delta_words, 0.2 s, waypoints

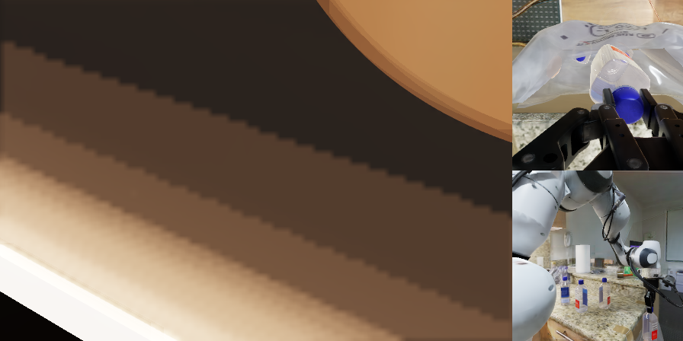R -32 693 1168, 0 100 0, 86 0 -51, 30. Camera 741, 0 63 78, 100 0 0

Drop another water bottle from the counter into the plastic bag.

R right 1 up 1 near 2 close 30
